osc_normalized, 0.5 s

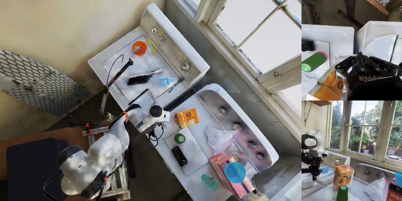R 375 227 108, 0 -3 -100, -47 88 -3, 4. Camera 320 123 1345, 4 19 -98, 98 -20 1

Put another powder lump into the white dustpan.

[-0.047, 0.153, -0.003, 0.003, 0.005, -0.095, 0.99]
